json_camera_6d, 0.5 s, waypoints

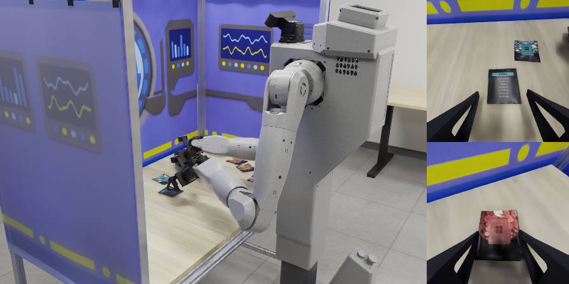R -156 97 2207, -37 40 84, 86 -18 47, 74. L -170 189 1903, -61 46 64, 59 -28 76, 88. Camera 884, 0 -94 -34
{"right": {"position": [-0.156, 0.097, 2.207], "rotation": [-0.343, -0.898, 0.275, 0.861, -0.185, 0.473], "gripper": 0.074}, "left": {"position": [-0.170, 0.189, 1.903], "rotation": [-0.528, -0.844, 0.096, 0.587, -0.280, 0.760], "gripper": 0.088}}

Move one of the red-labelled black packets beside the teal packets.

{"right": {"position": [-0.148, 0.096, 2.156], "rotation": [-0.499, -0.858, 0.119, 0.632, -0.267, 0.728], "gripper": 0.069}, "left": {"position": [-0.170, 0.185, 1.902], "rotation": [-0.531, -0.843, 0.088, 0.587, -0.291, 0.756], "gripper": 0.090}}
